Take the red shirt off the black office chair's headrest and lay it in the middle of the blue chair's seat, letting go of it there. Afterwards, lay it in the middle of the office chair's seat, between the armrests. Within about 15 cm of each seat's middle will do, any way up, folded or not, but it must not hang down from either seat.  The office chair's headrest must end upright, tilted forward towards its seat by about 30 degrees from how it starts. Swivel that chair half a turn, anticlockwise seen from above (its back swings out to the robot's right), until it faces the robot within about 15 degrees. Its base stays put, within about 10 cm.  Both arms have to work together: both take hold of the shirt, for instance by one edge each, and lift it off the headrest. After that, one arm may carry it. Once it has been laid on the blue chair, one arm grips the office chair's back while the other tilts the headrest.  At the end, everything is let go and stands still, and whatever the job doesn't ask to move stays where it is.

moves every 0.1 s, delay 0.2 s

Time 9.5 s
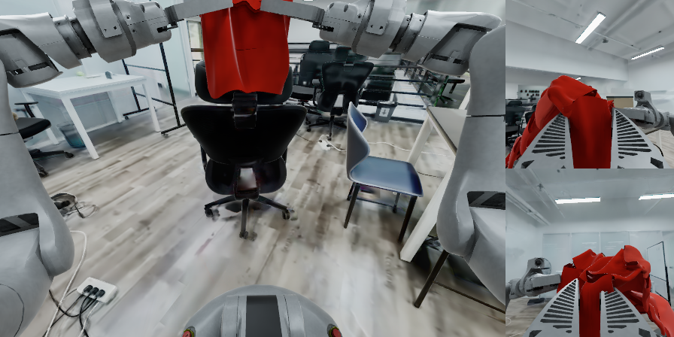C533 R508483383410479539540501592037e581568313 L484481381582477552553500415077e403569296 E500533

R501451456503499505490e494476515 L503459464502499497490e501482514
R501451455504499504490e502474513 L503459463502499497490e489477505
R502454454504499503490 L503461462502499498490
R500472470503499502490 L501478479
R498489487e503496501 L500495496e494495498
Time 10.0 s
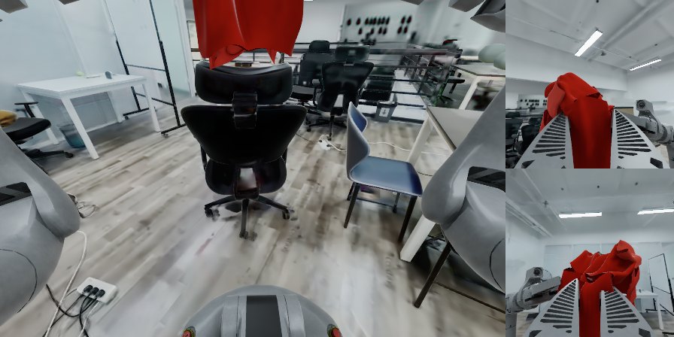C533 R510460363413471539540502592037e578559319 L485459362580469551554499416076e404561302 E500533

R498497495e504501499 L500503503e496500496
R498498496 L500504504
R498499496 L501504504
R498499496 L501504504
R498499496 L500504504
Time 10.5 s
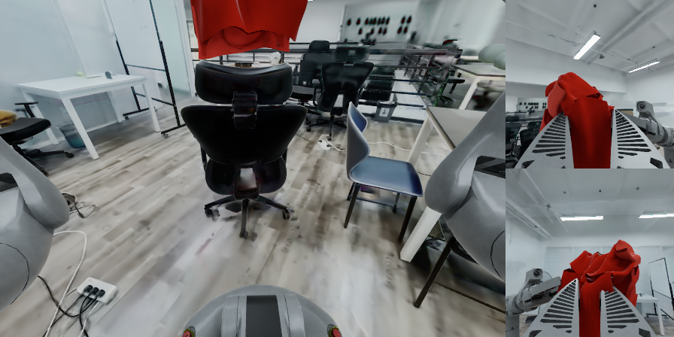C533 R510458361413470538540501592037e578555321 L485456359580469551554500416076e401558302 E500533

R498499496 L500504504
R498499496 L501504504499499501526
R498499496 L501504504499499501526
R498499496 L500504504499499500523
L499502502500500500505
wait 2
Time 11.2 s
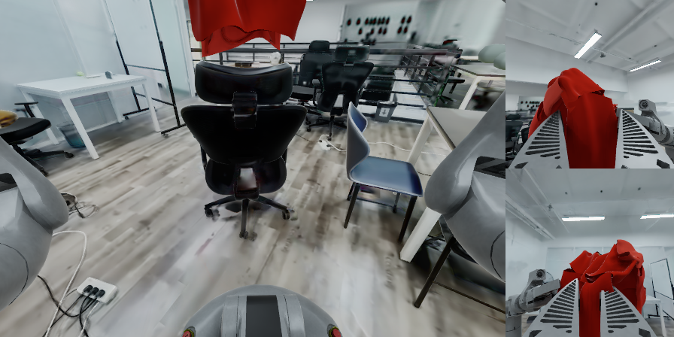C533 R509457360412469537539500592037e578556321 L486457360580469552554500416100e401558302 E500533

hold
R504501500 L497501499
R507502499 L495501497
R513503500e524507490 L493504496e482501481
R514506501e531509486 L492505495e477502474
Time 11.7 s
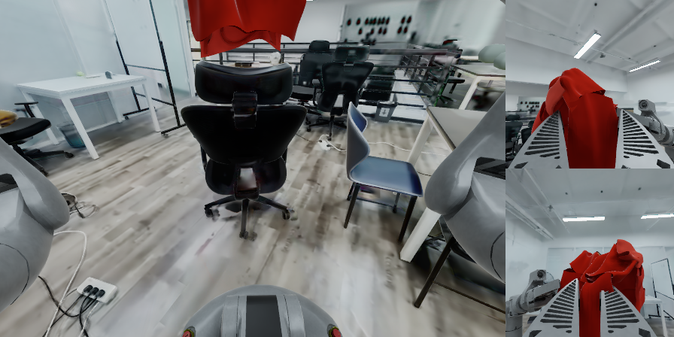C533 R511457359412469536538500592037e581557319 L484457359580469551554500416101e400559300 E500533

R516507504 L490507497
R513506503 L492506497
R514504503e524506486 L494505496e485501479
R515506503499502500490e529507482 L494506495e482500474
R517508504499503500490 L491507498
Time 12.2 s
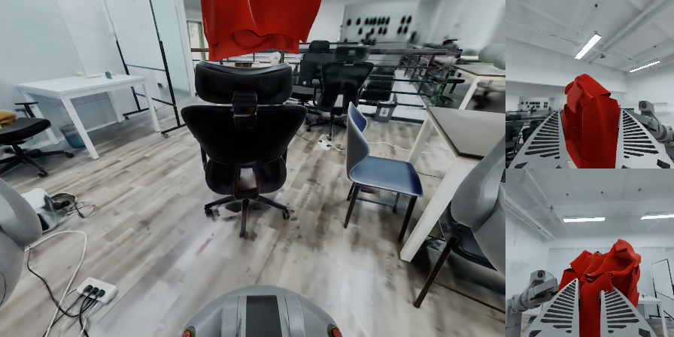C533 R517459358412469536538500592037e591559314 L480459357580469551554500416101e393559291 E500533

R516507503499503500490 L492507497
R514505502e523504483 L493506497e488500478
R514506501499503499490e528505478 L494507500499499500500e486499474
R516507504499505499490 L493509503
R516507503500505500490 L493509502500499501500
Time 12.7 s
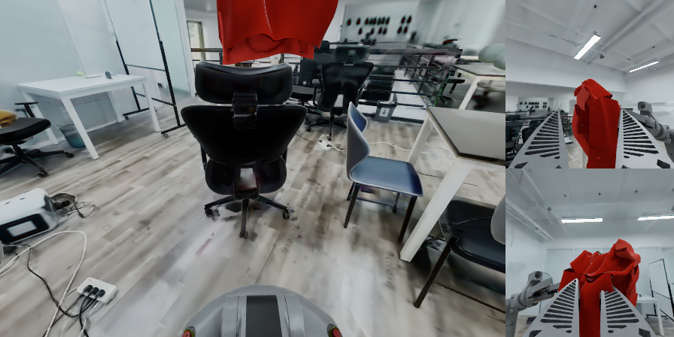C533 R523461358413469539541501591037e600562307 L476461355580469552555500416101e388560283 E500533

R515506502500504500490e516506482 L492508502e494501484
R514506502499504500490e519504480 L494508501499499500500e492500482
R515506502499505499490 L493509505499498500495
R515507503499505499490 L494509505500499501495
R515507502499505500490 L493508505500499501500
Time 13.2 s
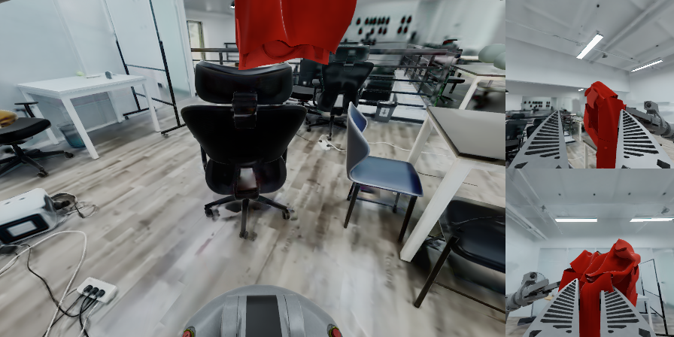C533 R531464357417469546548501588037e608565299 L472464357578470554557500418098e385560275 E500533

R515508502499505500490e511506483 L493509506e496501488
R513508502499504500490e512505482 L493509506499499500500e496501486
R513507502499504500490 L492509507
R514506501499505500490 L492508507499498500500
R515506502499505499490 L492507507
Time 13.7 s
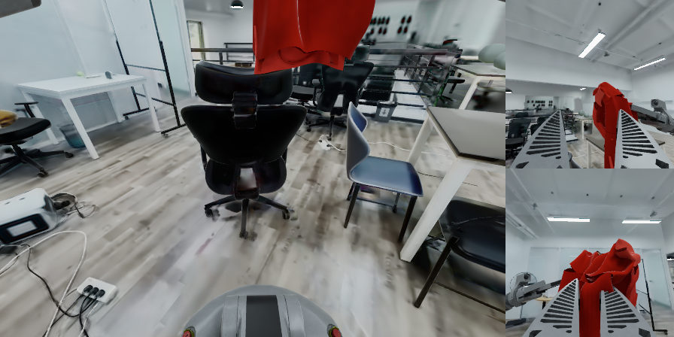C533 R538466357420468552554502584037e612567292 L468468359578470556558500419096e385562271 E500533

R514508502499505499490 L492509507
R514507502499505500490e508504485 L493509505500499500500e499503491
R513507502499504500490e508504484 L493508506500498500493e498503490
R514507502499505500490 L494509506499498501493
R514506501499505500490 L494509505
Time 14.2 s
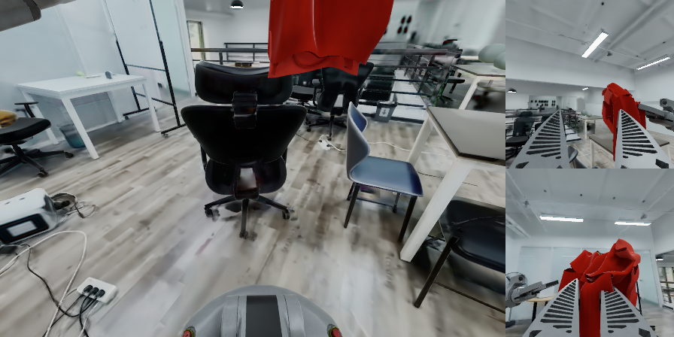C533 R544468357424469557559503580037e614569288 L464471362576470558560500420092e385564269 E500533

R515507501499504500490 L493509506500499500500
R514507502499504500490 L492508506
R514507502499504499490e506503485 L493507505500499500500
R515507502499505499490e507503483 L492507506
R515507502499505500490 L492508506499498500500
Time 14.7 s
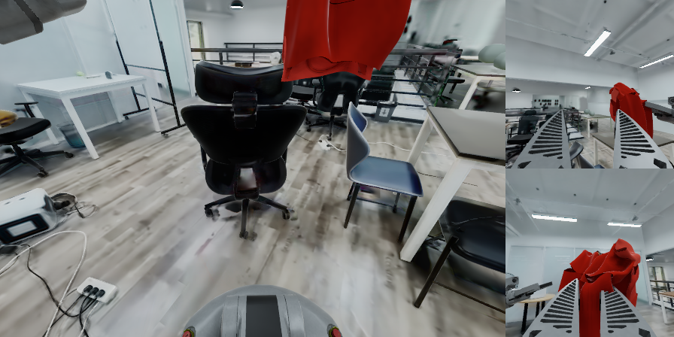C533 R551470356428469562565503576037e616571283 L461474364575471560562500422089e385566267 E500533

R515506501499505500490 L491508506
R514506501499504500490 L493508505
R514507501499504500490 L493508505500499500493
R515507502499505500490e504504485 L492508506500498500493
R516507503499506500490e505504482 L493508506
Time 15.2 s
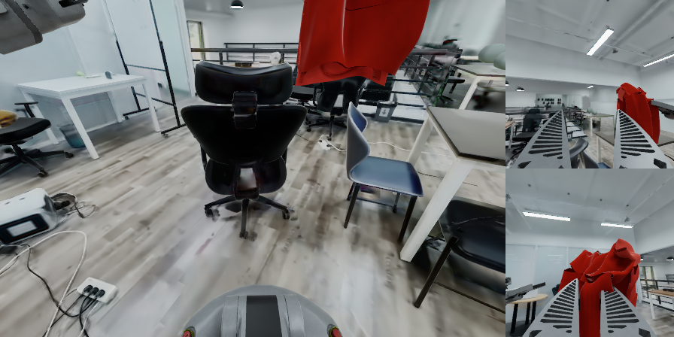C533 R559472356433469568570504571037e617572277 L457478367573471562565499424084e386568265 E500533

R515507502499505500490 L494508505500499500500
R514506502499504500490 L493507505
R515506502499505500490 L493507505500499500500
R516506502499505500490 L492507506500498500500
R516507501499505500490e503504485 L491508506
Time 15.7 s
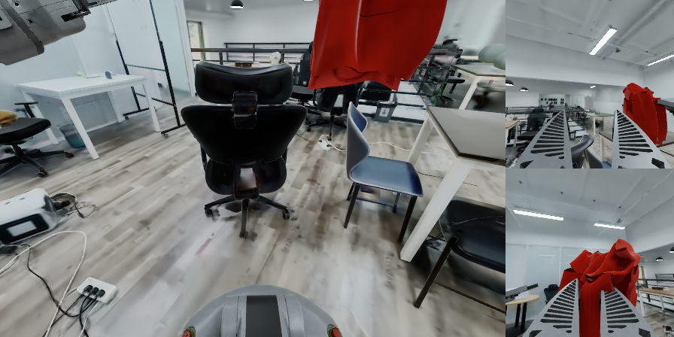C533 R565474356438470573575505566037e618574273 L454481369572472563566500425082e386569263 E500533

R517507501499505500490e503504483 L492508505500499500500
R514507502499504499490 L492507505
R514506501500504499490 L492507506499499500493
R515506500500505500490 L492508506499498500493
R515506500499505500490e501504486 L492508506
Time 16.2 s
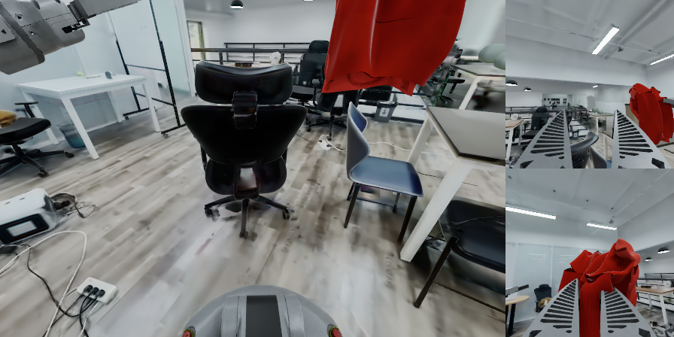C533 R572477356444470577580505560037e619576267 L450484372570472565568499426079e387571262 E500533

R516507501499505500490e503502484 L493508505500499500500
R514506501499504500490 L492508506
R514506501499504500490 L492508506500498500500
R516506501499505500490 L492508506
R516506501499505500490 L493508505
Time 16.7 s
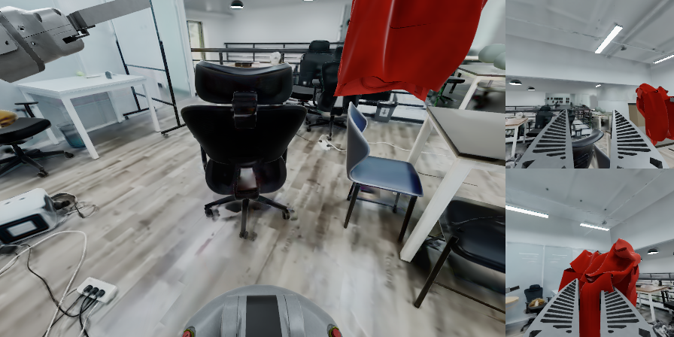C533 R579479355449470581584505555037e619577263 L446488375569472567570499429075e387572260 E500533

R517506501499505500490e500503487 L492508505500499500500
R516506501499505500490e501503485 L493508505499498500500
R515506501499505500490 L493508505499498500494
R516506501500505500490 L492509506500499501494
R517506501500505500490 L492509506500499501500
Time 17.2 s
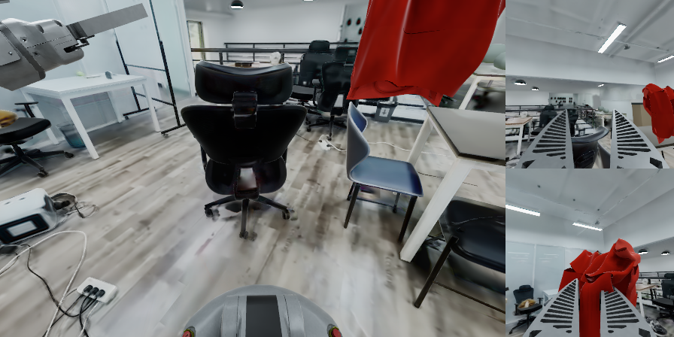C533 R585481355455471585587506548037e619579258 L442491377567473569572499431072e387573259 E500533

R515506500499504500490e500503489 L493509506
R515506500499504500490e501502487 L494508506499499500500
R515506500499505500490 L493509506
R515505500499505500490 L493509506500498500500
R517505500499505500490 L493510506
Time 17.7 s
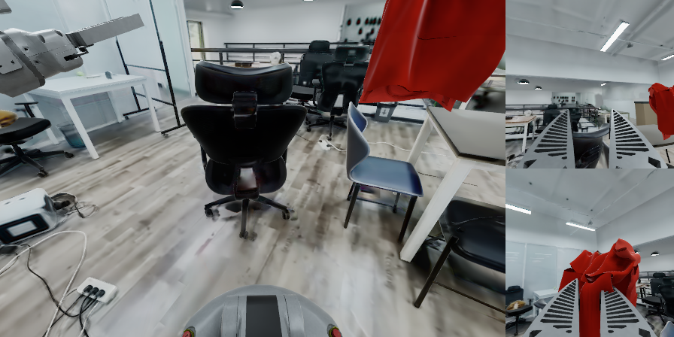C533 R593483354462471588591506542037e618580254 L438494380565473571573499432069e387573257 E500533

R518506500499505500490 L494509506
R516506500499505500490 L494509506499499500500
R515506500499505500490e498504489 L493509505499498500493
R517506501500505500490e498504488 L492509506500498501493
R518506501500505500490 L492508506
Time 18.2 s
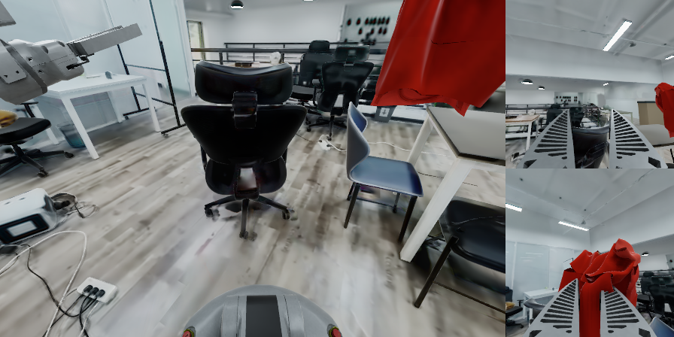C533 R599485354468472591593507535037e617582252 L435498382563474573575499434066e388574256 E500533

R516506499499505500490 L493509506499499500500
R515505499499504500490 L494509505
R516506500499504500490 L493510505500499500495
R517506500500505501490 L493511505500499500495
R517506499499505501490 L494511504499499500500
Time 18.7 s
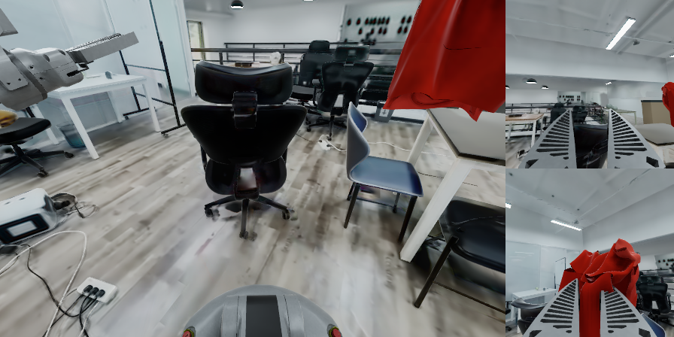C533 R607487354475472593596507528037e616583248 L431501385562474574577500436060e388575255 E500533

R517505499499505500490e499502491 L494511504499499501500
R516505500499505500490 L494510504500499501500
R516505500500505500490 L494511503500498500495
R517505499500505500490 L495512503499499500495
R516504498500505500490 L495512503500499500500
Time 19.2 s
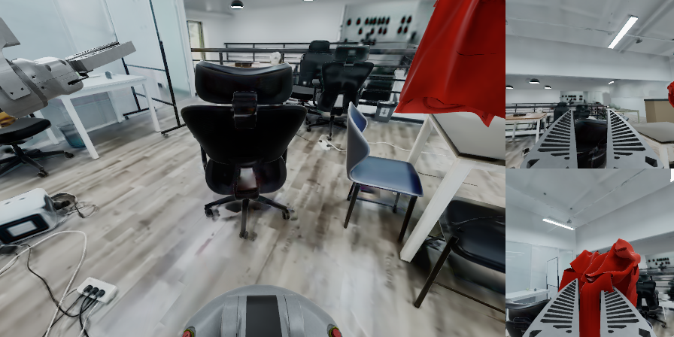C533 R614490353483473595598508520037e615585246 L428506387560474576578499438054e389576254 E500533

R516504499499505500490 L494511503
R516504499499505500490 L496512502499499500500
R517505499499505500490 L496512502499499500495
R518506499500505500490 L495512502500498501495
R518506499500505500490 L495512502
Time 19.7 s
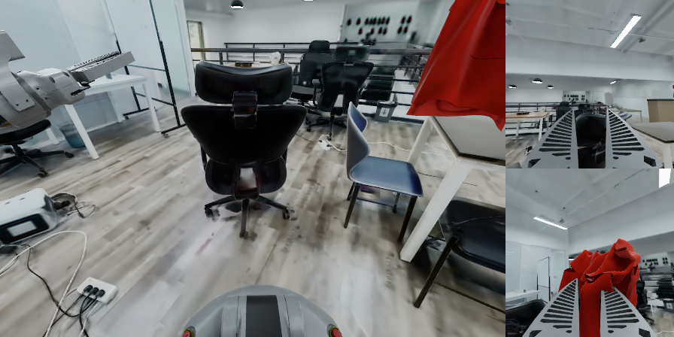C533 R620492353489473596599508514037e614586244 L425510388558475577580499439050e390578252 E500533

R516505499499504500490 L495512502
R514504499499504500490 L495512502499499500500
R516505499499505500490 L496513502499499500494
R518506499499505500490 L495512502499499500494
R518506499500505501490 L495512502500499500500
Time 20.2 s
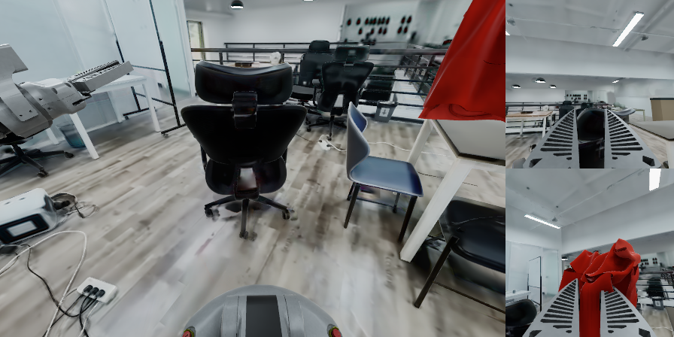C533 R627494352495474596599508507037e613587243 L423515389557475579581499441045e391579250 E500533

R517505499500505501490 L494513502
R515504499500505500490 L496513502499499500500
R516504499499505500490 L496512502499499501495
R516505499499505500490 L495512502500499501495
R518506499499505500490 L495513502500499500500e505506499
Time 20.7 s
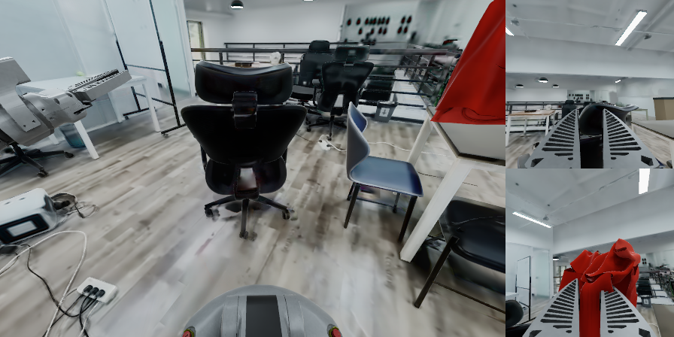C533 R634496352503474597600509499037e611589243 L420520390555475580582499443039e392581248 E500533

R518505498500505500490 L496514502499499500500
R516504498500505500490 L496512502
R514505499499504500490 L496512502500499500494
R516505499499504500490 L496513502500498500494
R518505499500505501490 L496514502
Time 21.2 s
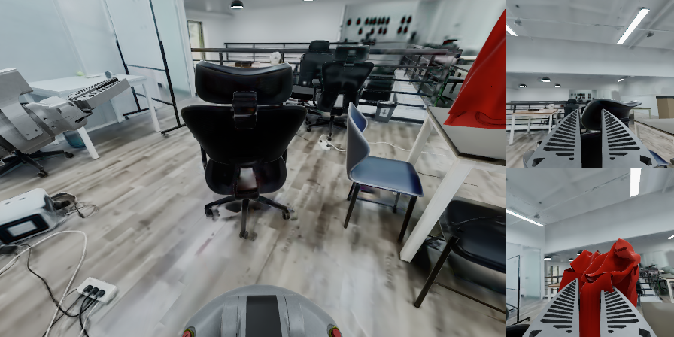C533 R641498351510475596599509492037e610590242 L417525391553475581584500445034e393582247 E500533

R517505499500505501490 L496513502
R516505499500505500490 L496512502499499501500
R516504499500505500490 L496512502499499501495
R515505499499504500490 L495512502499499500495
R516505498499505500490 L495514502
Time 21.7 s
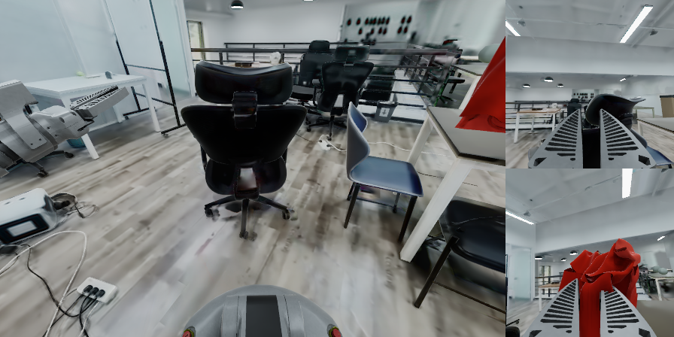C533 R649501351517475595598509485037e609591241 L414529391551476582585500447029e394584246 E500533

R517505498499505500490 L496514502499499501500
R516505499500505500490 L496513502
R516505499500505501490 L496512502500499500495
R517505498499505501490 L496513502500499500495
R517504498499505500490 L496514502
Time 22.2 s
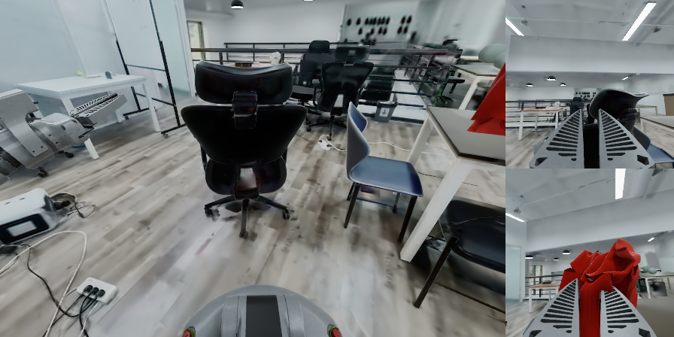C533 R656503351524476594597510478037e608591241 L411534393550476584586500449024e395585245 E500533

R517505499499505500490 L496514502499499500500
R515505499500504500490 L496513502
R516505498500504500490 L496513502499499501494
R516506499500504500490 L496513502500499501494
R516506499499505501490 L496513502
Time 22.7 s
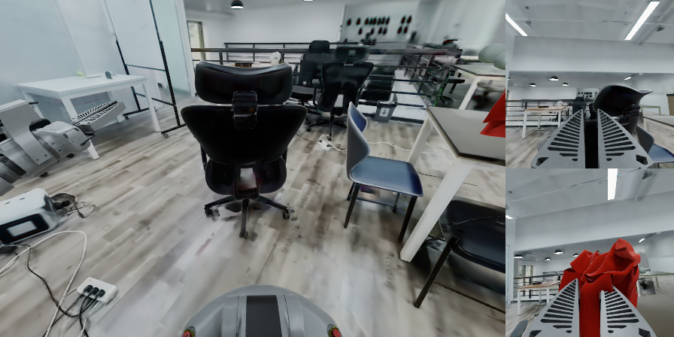C533 R663505350531477592595509470037e607592241 L408540394548477585587500451017e396586245 E500533

R516505498499505501490 L496514502499499500500
R515504499499504500490 L496512502
R516504499500504500490 L496513502499499500495
R516504498500505500490 L496513502500499501495
R517505498500505500490 L497514502500499501500
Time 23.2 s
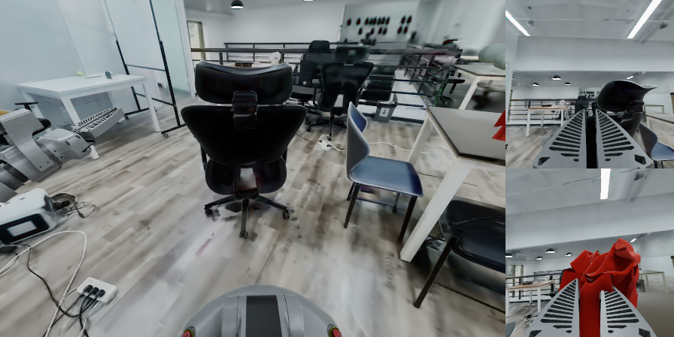C533 R669507350537478590593509464037e606593241 L406544395546477586588499453013e397587244 E500533

R517505498500505500490 L496513502
R516505498499505501490 L497513501499499500500
R516505497499505501490 L497512501
R515504498499504500490 L497512502
R515503498500504500490 L497512502499499500500
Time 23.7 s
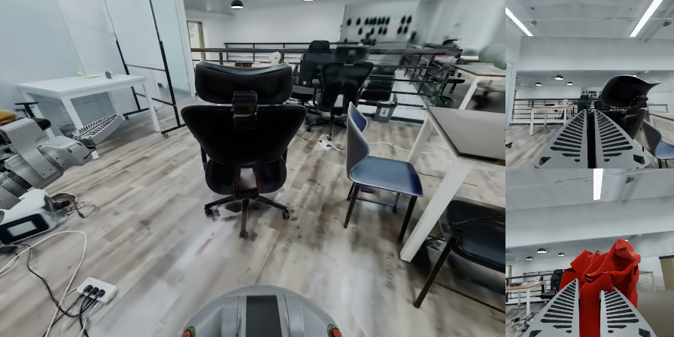C533 R676510349544479587590510457037e605593241 L403549395544477587589500455011e398588244 E500533

R513502499500504500490 L497510501
R512503498500504500490 L498510501
R512502498500504500490 L498510501500499501500
R510502498 L499508501
R509501498 L499507501500500500489
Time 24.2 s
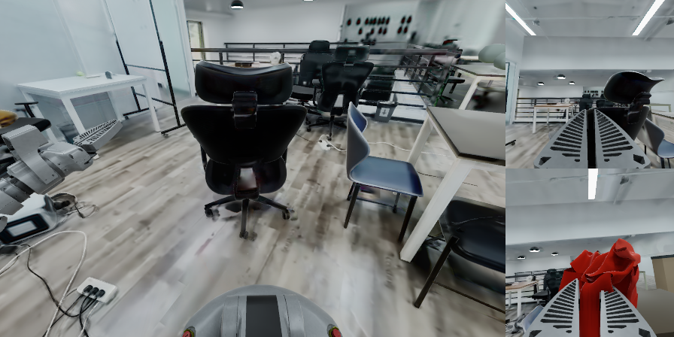C533 R682511349549479585587509452037e605593242 L401553396542477588590500456011e399588244 E500533

R509501499500503500490 L499508501499500500489
R508501499 L500507501
R507499498 L500507501
R507499498500502500490 L500507501
R507500499 L500505501
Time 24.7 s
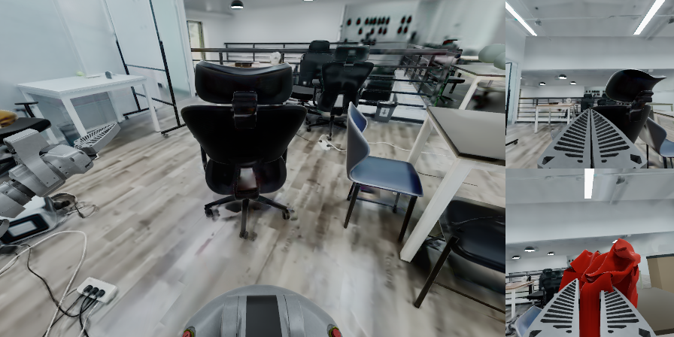C533 R685513348551479583586510450037e605594242 L400555397542478588590499457000e399589244 E500533

R507500499500503500490 L501505501
R507500499 L501505500500500501500
R507499498 L500506500
R507500498500502499490 L500506500
R506500499 L500507501499500500500
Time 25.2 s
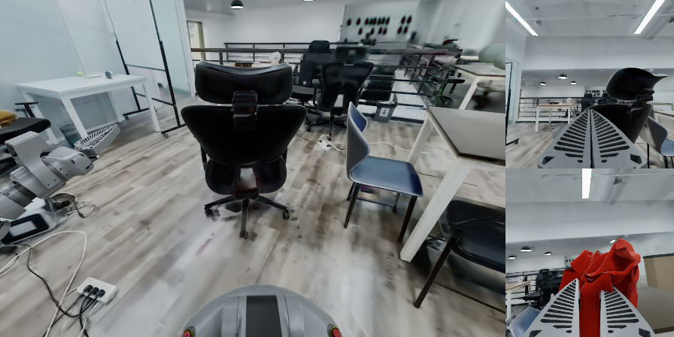C533 R688513348553479582585510447037e605594243 L399557397541478588591500458000e399589244 E500533

R506502500500502500490e499501506 L501506501
R506502499e499501506 L500507501500499501500
R505501499500502500490 L500507501
R504501499 L500505500
R503501499 L501504500
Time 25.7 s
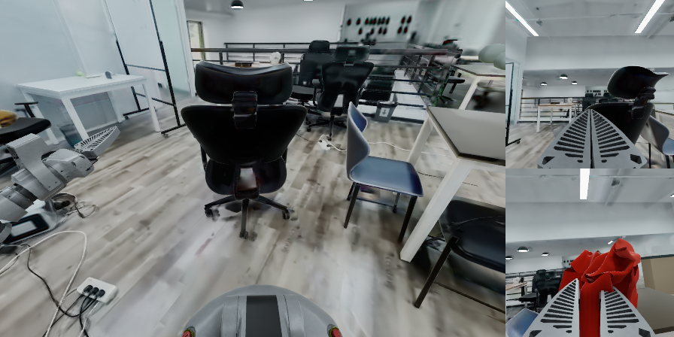C533 R689513348555479581583509446037e605594243 L398558397540478589591500459000e400589244 E500533

R503499498 L501504500
R503499499 L501504500
R503499499 L501504500
R503499499 L501502500
L501502500
hold
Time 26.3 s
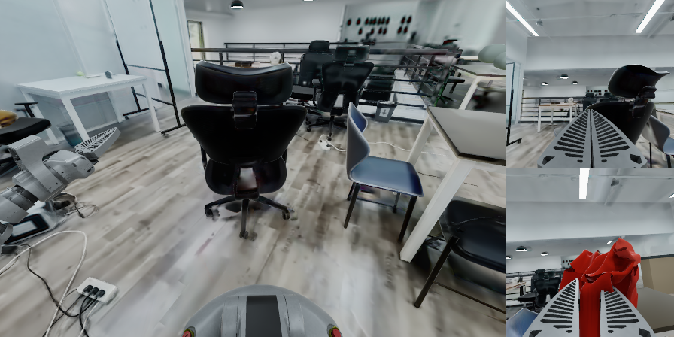C533 R690514348556479580583509445037e605594244 L398559397540478589591500459000e400589244 E500533

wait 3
B504498503
B509496505
B513493507
B516491508
B518490508
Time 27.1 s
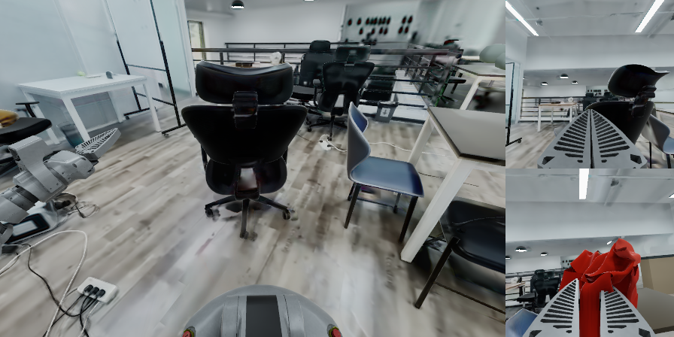C533 R690513349556479581583509445037e605594245 L398559397540478589591500459000e401589245 E500533

B519489508
B519489508
B519489508
B519488509
B519488509
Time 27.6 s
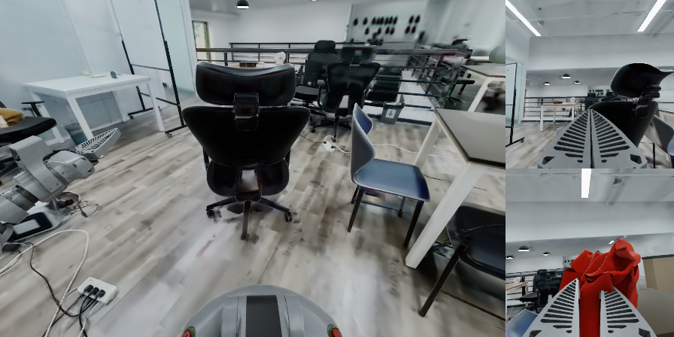C532 R691511344557479579582509443037e604591242 L400556398542478588590500457000e399587246 E500533

B519488509
B519488508
B519489508
B519489508
B519489509
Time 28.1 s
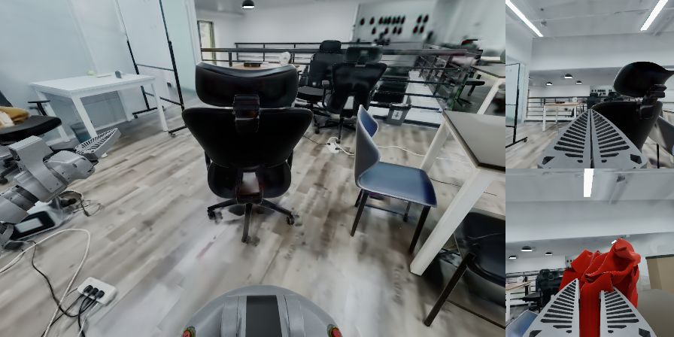C532 R689512347555479581584509446037e605592242 L397557393539478589592500460000e400588240 E500533

B519489509
B519488509
B519488508
B519488508
B519488508
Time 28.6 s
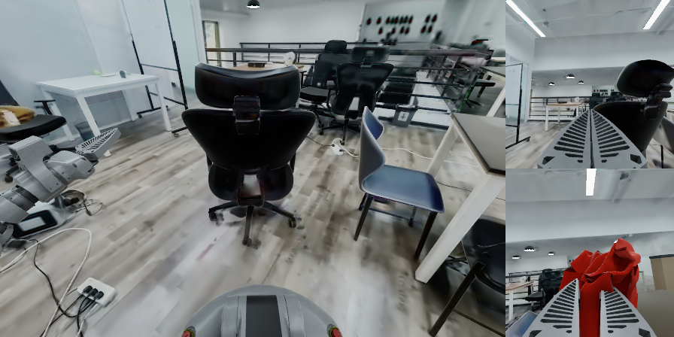C532 R694514343556479580583509445037e608595239 L402560393541478589591500459000e403590240 E500533

B519489508
B519489509
B519489509
B519489509
B519488509
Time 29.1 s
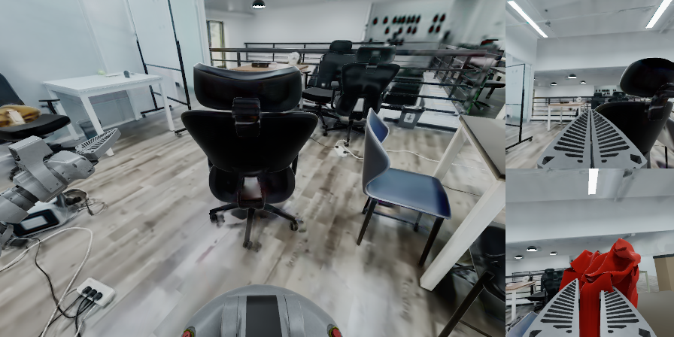C532 R687513348555479581583509445037e602593244 L395558396540478589591500459000e397589243 E500533

B519488508
B519488508
B519488508
B519488508
B519489509
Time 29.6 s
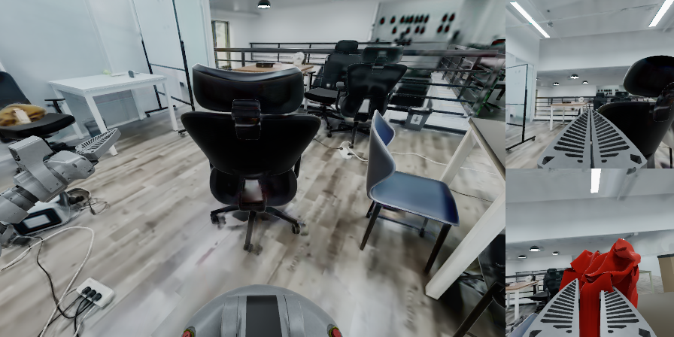C532 R687511346556479580583509445036e601592243 L396557396541478589591500459000e397587243 E500533

B519489509
B519489509
B519488508
B519488508
B519488508
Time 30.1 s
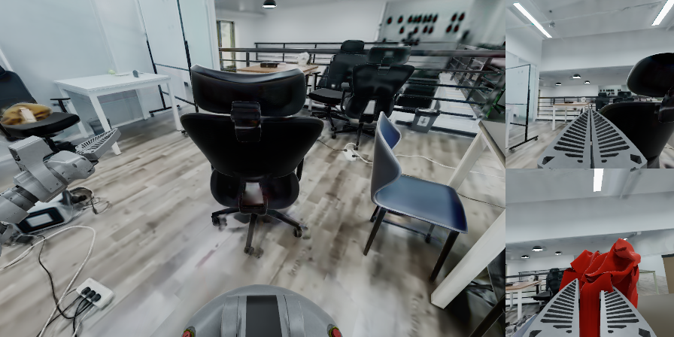C533 R692512350555479581583509446036e608592245 L400558396540478589591500460000e403588244 E500533

B519488509
B519488509
B519489509
B519489509
B519489508
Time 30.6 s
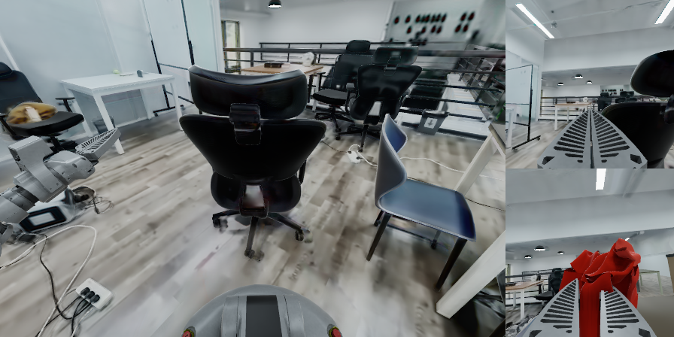C532 R690511349555479581583509445036e605591244 L398556397540478589591500459000e400587244 E500533

B519488508
B519488508
B519488508
B518488509
B518488509
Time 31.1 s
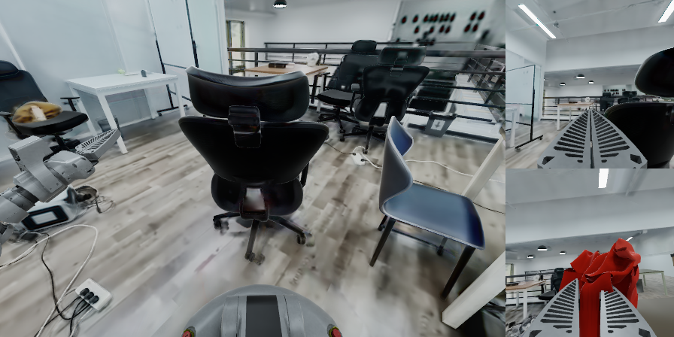C532 R692510348555479581583509445036e607591243 L400556395540478589591500459000e402586242 E500533

B518488509
B519489508
B519489508
B519489508
B519488508
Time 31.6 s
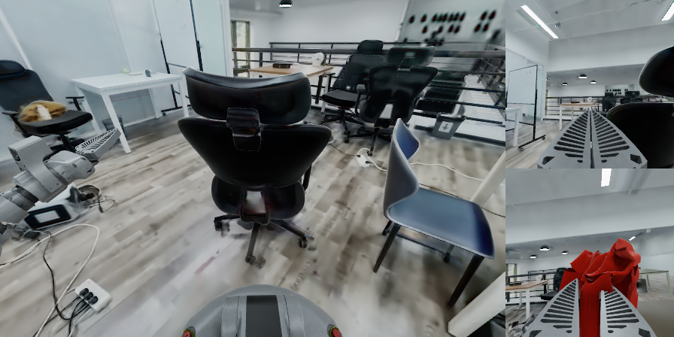C533 R692509347555479581583509445036e607589242 L400554394540478589591500459000e402585241 E500533

B519488509
B519488509
B519488509
B519488508
B518488508
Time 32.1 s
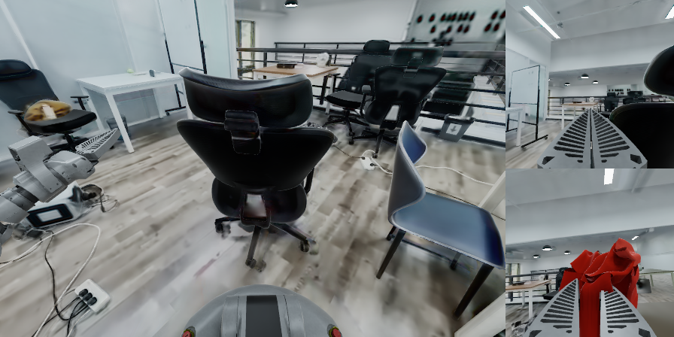C533 R689514353555479581584509446036e605594247 L397559398539478589592500460000e400590245 E500533

B518488508
B518489509
B518489509
B519489509
B519488508
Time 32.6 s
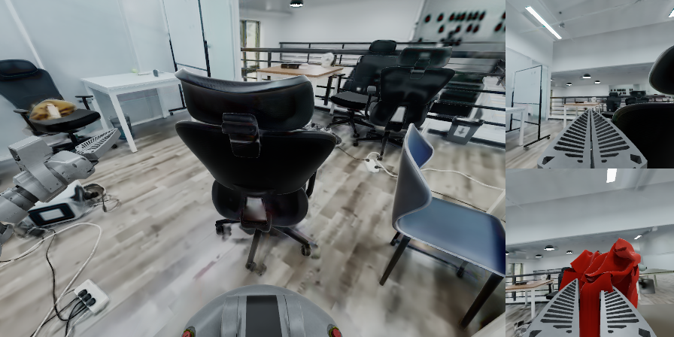C533 R690508349555479581583509445036e605589244 L398554396540478589591500459000e400584243 E500533

B519488508
B519488508
B519488509
B518488509
B518488509
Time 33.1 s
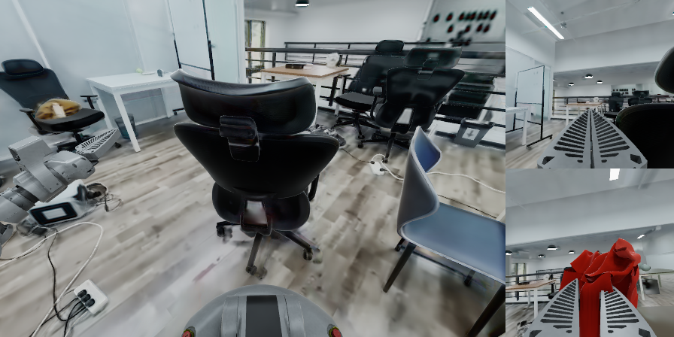C532 R692510347556479581583509445036e606591242 L400556395540478589591500459000e402586242 E500533

B518488508
B518489508
B519489508
B519489508
B519488508
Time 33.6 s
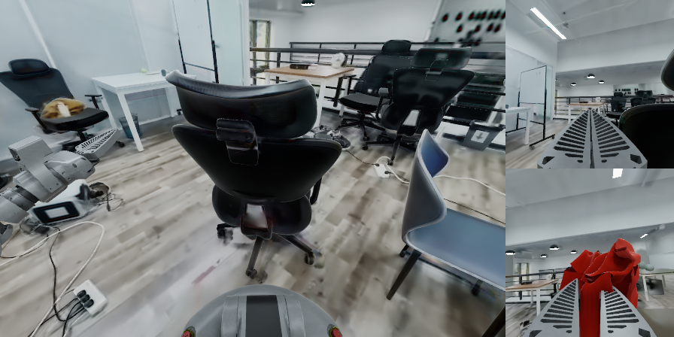C534 R691513350554479582584509447036e607594244 L398559393539478590592500461000e403589240 E500533

B519488509
B518488509
B518488509
B518488509
B518488508
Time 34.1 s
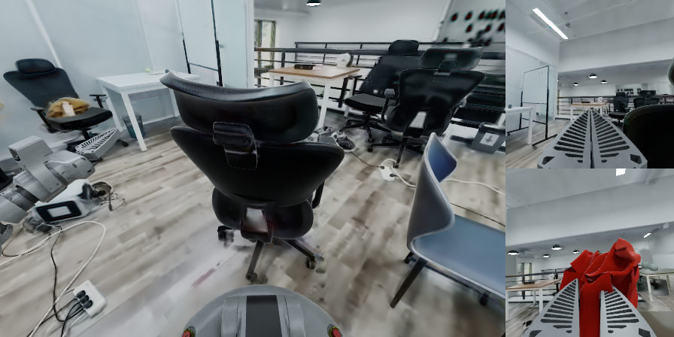C532 R692510350554479581584509446036e608590244 L399555394539478589592500460000e403586241 E500533

B518488508
B519488508
B519488509
B519489509
B519489509
